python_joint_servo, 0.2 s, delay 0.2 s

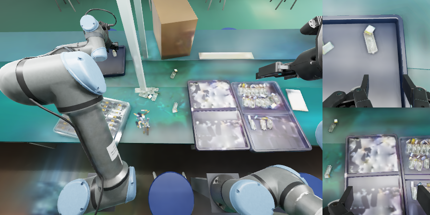R joints -73 -54 -113 -77 83 16, 369 -362 418, 46 0 -89, -1 -100 -1, 88. L joints -76 -130 -77 -34 86 7, 849 355 131, 47 4 -88, 8 -100 0, 50. Camera 77 -2 766, 45 1 -89, 0 -100 -1
right.servo_j([-1.266, -0.936, -1.972, -1.347, 1.441, 0.276])
right.gripper.move(0.088)
left.servo_j([-1.333, -2.277, -1.346, -0.595, 1.498, 0.125])
left.gripper.move(0.050)

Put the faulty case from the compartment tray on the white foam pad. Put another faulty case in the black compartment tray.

left.servo_j([-1.330, -2.516, -1.033, -0.663, 1.530, 0.066])
